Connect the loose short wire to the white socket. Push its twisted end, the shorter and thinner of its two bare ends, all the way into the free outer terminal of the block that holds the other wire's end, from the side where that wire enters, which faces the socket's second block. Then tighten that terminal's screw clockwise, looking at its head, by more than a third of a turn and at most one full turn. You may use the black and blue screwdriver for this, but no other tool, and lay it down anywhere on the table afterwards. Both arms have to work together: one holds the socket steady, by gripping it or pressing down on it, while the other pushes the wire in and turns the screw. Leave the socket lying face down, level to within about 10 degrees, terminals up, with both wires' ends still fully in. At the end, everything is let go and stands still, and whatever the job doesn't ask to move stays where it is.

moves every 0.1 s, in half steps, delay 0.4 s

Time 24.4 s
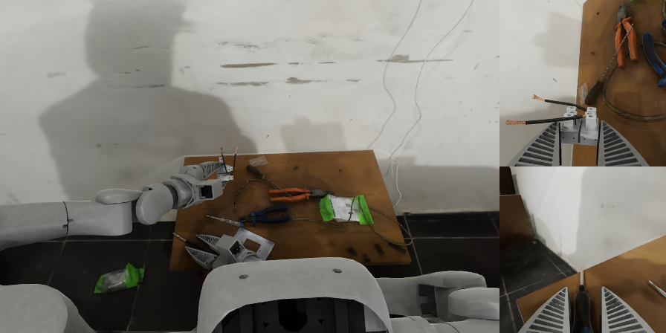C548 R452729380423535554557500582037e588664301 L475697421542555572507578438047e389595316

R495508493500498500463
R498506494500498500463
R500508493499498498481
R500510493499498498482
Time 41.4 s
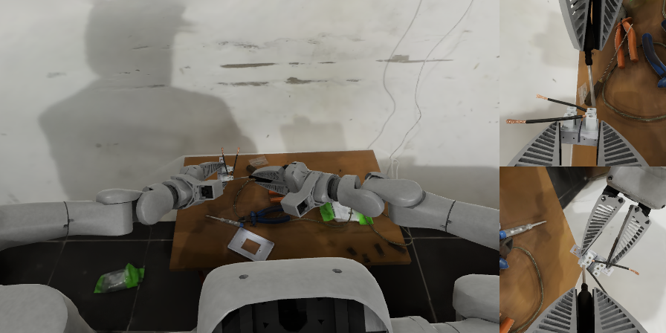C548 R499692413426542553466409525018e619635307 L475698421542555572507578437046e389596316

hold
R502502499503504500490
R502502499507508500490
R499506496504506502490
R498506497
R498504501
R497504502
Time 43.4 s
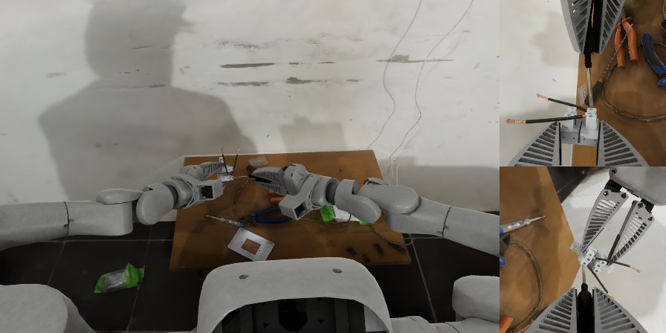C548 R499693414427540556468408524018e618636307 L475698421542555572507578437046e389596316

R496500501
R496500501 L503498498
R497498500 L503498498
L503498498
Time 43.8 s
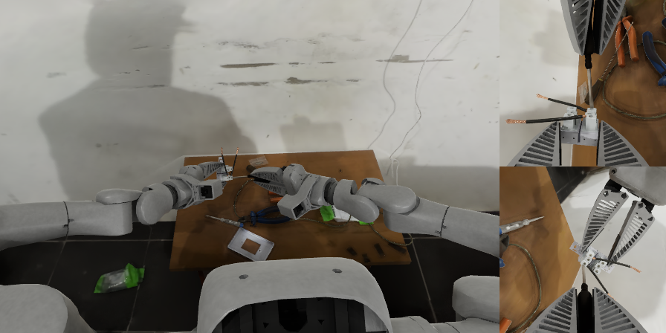C548 R498693415427540556468408524018e617637307 L474698422542555573507578438046e389596316

L504498499
L504498499
L503500498
L503500498
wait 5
R499500498
R498498497
R498498497
R498498497
R496498498
R496498501
hold
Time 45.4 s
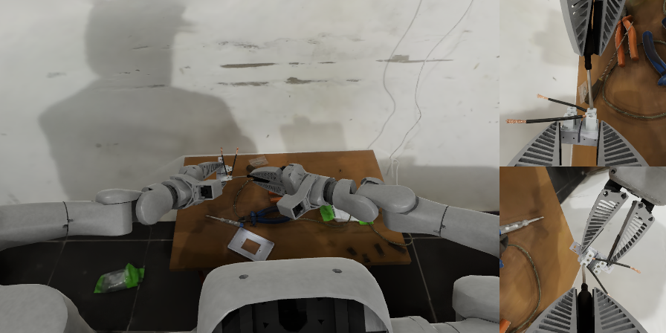C548 R498693414427540555468408524018e617637307 L474698421542555573507578438046e389596316

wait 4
R498500501495504503490
R500500503490506507490
R498500501483510510490
R498502501478512513490
R500502500472516515490
R500502500468518518490
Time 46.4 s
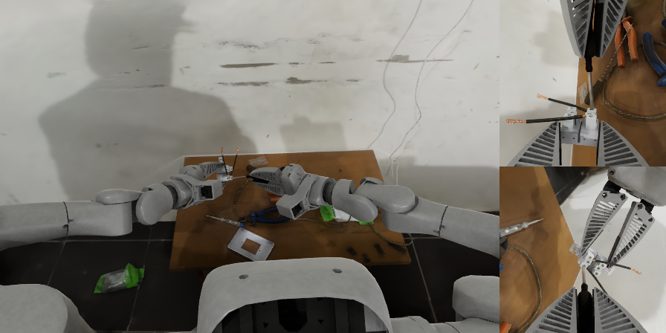C548 R497693414427541555470409527018e617637307 L474698421542555573507578438046e389596316

R500504500463520521490
R500506497459522522490
R500504497457522523490
R500504497457522523490
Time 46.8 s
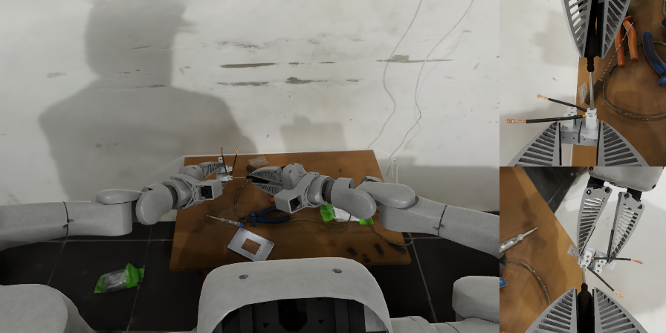C548 R497694414428544554483414547018e617637308 L474698421542555573507578438046e389596316

R499506496457522523490
R499506496457522523490e489518498
R499506496457522523490e489520498
R497510492456522524490
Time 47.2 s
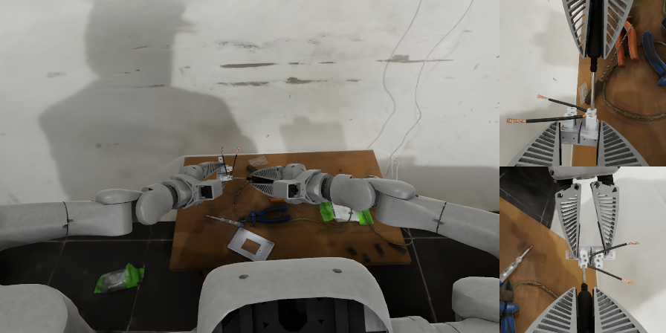C548 R497695413429548551506431572018e616638308 L474698421542555573507578438046e389596316

R497508492455522522490
R497506492455522522490
R499506491456522521490
R499506491457522523490
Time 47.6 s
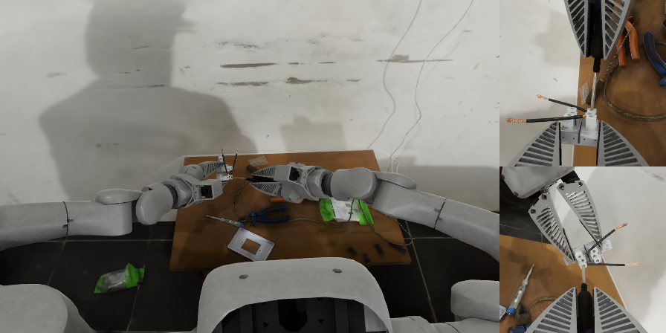C548 R497696412428551547528459587018e614640309 L474697422542554573507578438046e389596316

R497506492456522524490
R497506492456522524490
R495504493456522521490
R497504492456522521490e477524502
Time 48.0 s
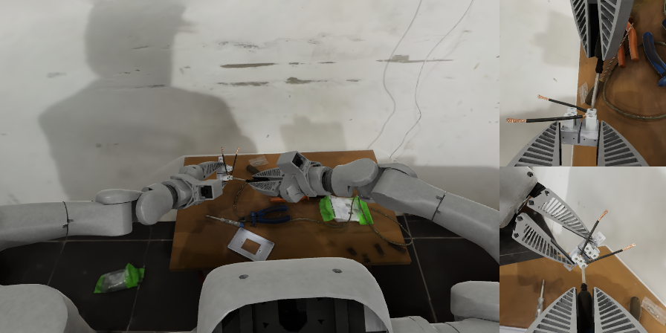C548 R497696411427553542546493589018e612642310 L474697421542554573507578438046e389596316

R497504492455522522490e476526500
R496508491453522524490
R496508491455522522490
R496506491455522522490
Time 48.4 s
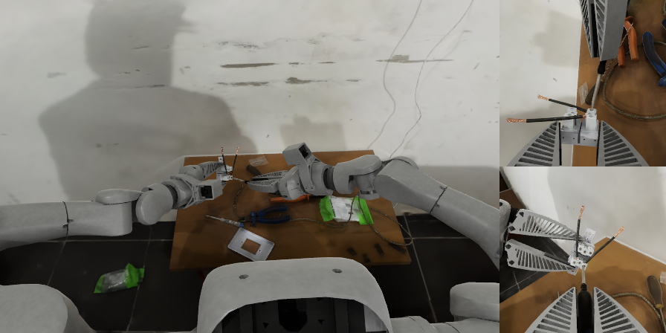C548 R496695410424553537557528577018e609644311 L474697421542554573507578438046e389596316

R496504491455522522490
R497504492456522524490
R497504492456520524490
R494504492455520522490
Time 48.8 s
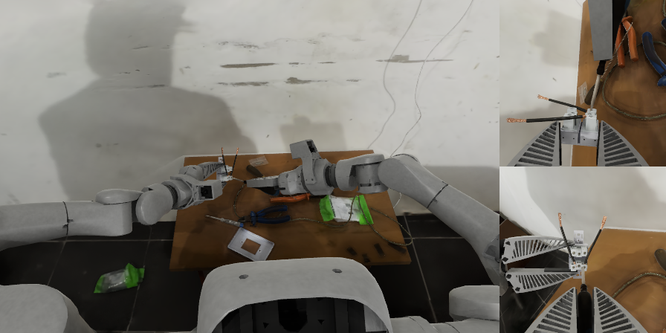C548 R495695409421551533560559553018e605647312 L474698421542555573507578438046e389596316

R495502493464516518490
R497504492473512514490
R499504491486506508490e489514491
R498504494e491512494
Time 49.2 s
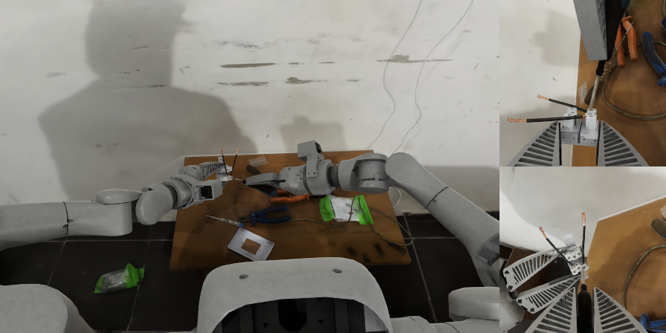C548 R494694409417547531554581522018e603650312 L474698421542555573507578438046e389596316

R497504492
R498504494
R500504493
R500504493
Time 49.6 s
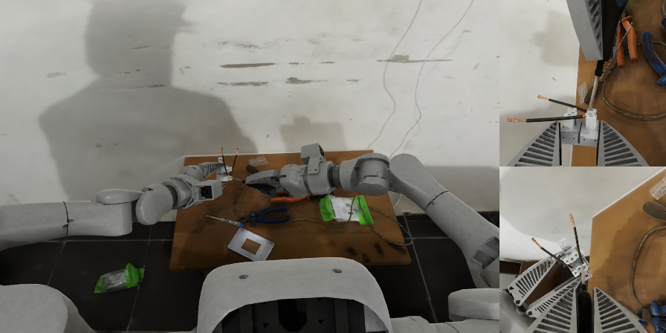C548 R494694409416545530550586510018e601652312 L474698421542555573507578437046e389596316

R498504494
R498502494
R499502496
hold
hold
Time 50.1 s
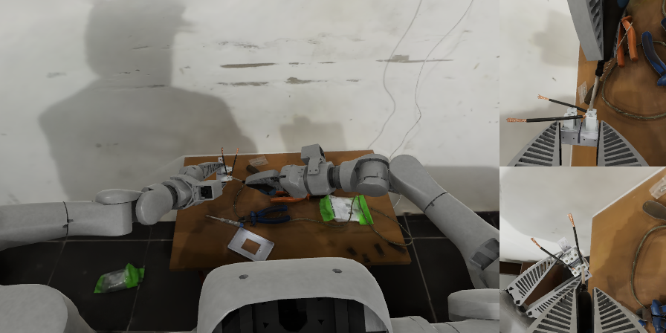C548 R494694408416545530550586510018e601652311 L474698421542555572507578437046e389596316

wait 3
R509496496
R519490492
R536488482
R549488475502500499490 L495500503
R573506468521494492490 L494502502
R587524457541488485490 L494502502
R586544456554484479490 L491506501498494494490
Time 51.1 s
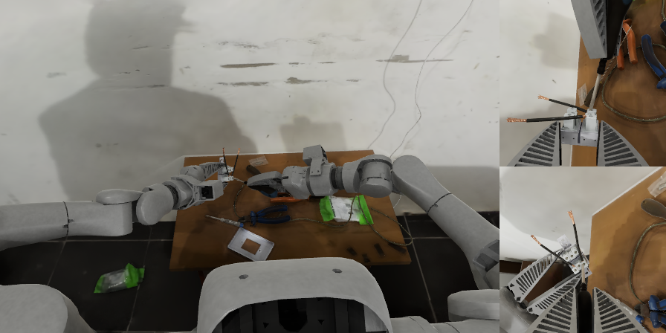C548 R497693406416545529550586510018e604651308 L475697421543554572507578438046e389596316

R577550457559480475490 L488510504498492487490
R569552458560480474490 L480522502494486470490
R567552462560480474490e532482418 L470532502490480458490
R563556460562480473490e520492422 L461542501487476450490
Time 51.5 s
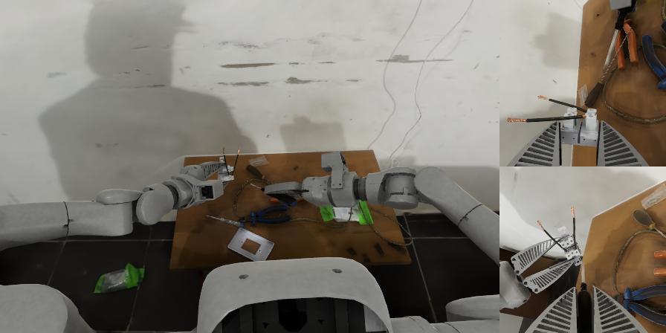C548 R512697398417545534556575536018e614647297 L475697421542554573509578438046e388597315

R556562455559480473490 L458546500485476444490
R554566455555480473490 L457548501485478442490
R553568460555480473490 L458548500485480442490
R537566466533488484490e479532461 L463548499483484441490
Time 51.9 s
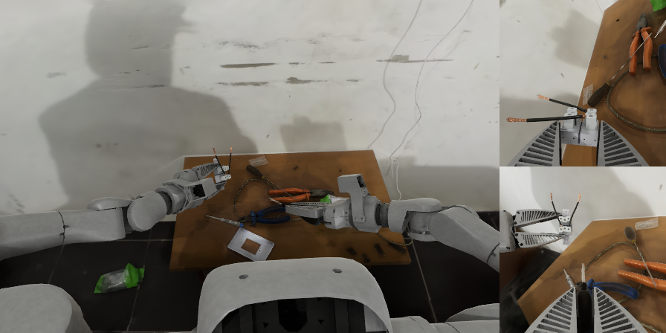C548 R525707392421544542559539571018e622643282 L471701423547546576537568436046e388602314

R523558477514496495490e473538473 L466548497483486441490
R509540489 L468550496483488441490e537596496
R500524497 L473558493483490441490e546604492
R496512505 L478578483486494463490
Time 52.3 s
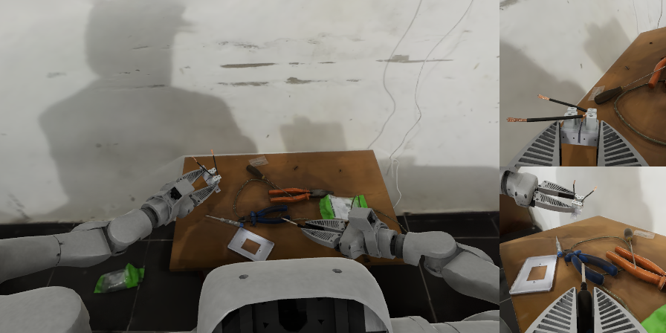C548 R535722384423544547553501585018e622644272 L461708425552533579569538439046e391615313

R496508505 L490584483493498483490
R496500505 L499556491497500492490
R497498502 L506540491
R497498502 L505524497
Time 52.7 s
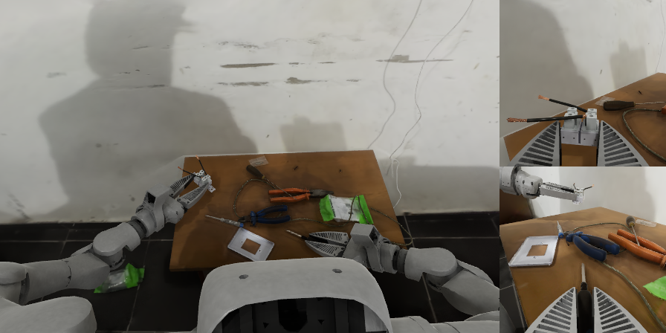C548 R537729382424544548553500585018e618649270 L454717426555521581582504443046e398631314

L503520498
L503512498
L503504498
hold
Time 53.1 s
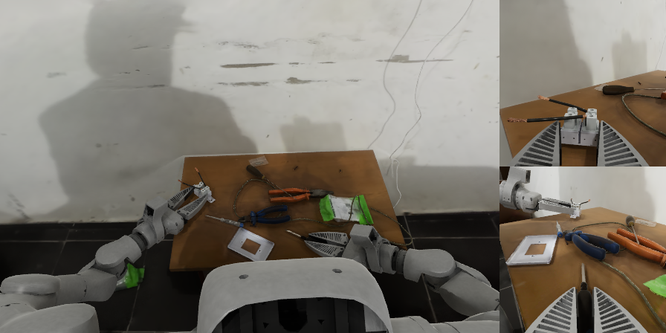C548 R537730383423543548553500585018e617650270 L453726426556521580582500443046e406641314

hold
hold
R500498500501500502519 L502500499500500500514
R500498500501500502519 L502500499500500500512
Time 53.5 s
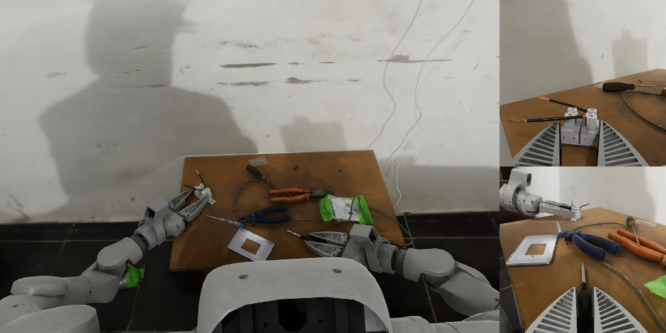C548 R537730383423543548553500585018e617650270 L454727426556520580582500443046e408643314

R500498500500500500517 L500500497500500500511
hold
hold
hold
hold
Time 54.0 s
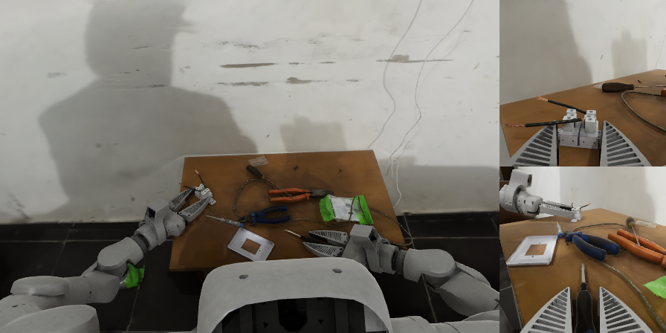C548 R537729383423542548553500585034e617651270 L454727426556520580582500443055e408643314

R506492498 L499504498497500502500
R509482496 L498508497495500503500
R511472495 L490504497
R510468493 L489502495497500502500
R520450486 L486502488
